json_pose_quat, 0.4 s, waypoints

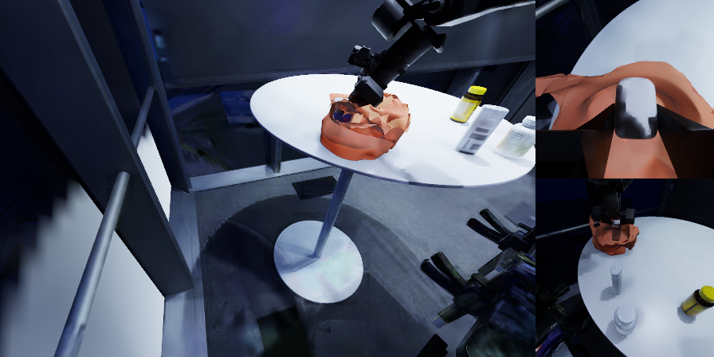R 559 60 83, 45 31 -84, 56 -83 0, 39. Camera 213 535 279, 64 -44 -63, -54 -84 4
{"arm": {"position": [0.559, 0.060, 0.083], "rotation": [0.083, -0.916, -0.284, -0.272], "gripper": 0.039}}

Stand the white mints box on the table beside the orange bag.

{"arm": {"position": [0.556, 0.051, 0.099], "rotation": [0.077, -0.921, -0.265, -0.274], "gripper": 0.034}}
